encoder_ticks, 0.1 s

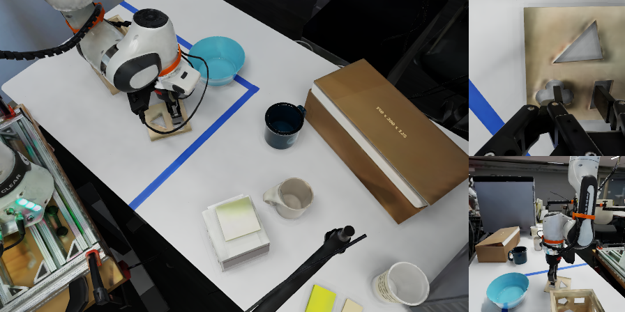R joints -3 24 1 -148 -8 172 24, 422 -1 20, -2 -1 -100, 32 95 -1, 41. Camera 219 -544 842, 28 36 -89, 79 -61 0
2016,2327,2063,370,1958,4000,2324,41

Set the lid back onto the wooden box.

2022,2342,2057,371,1956,4030,2329,40
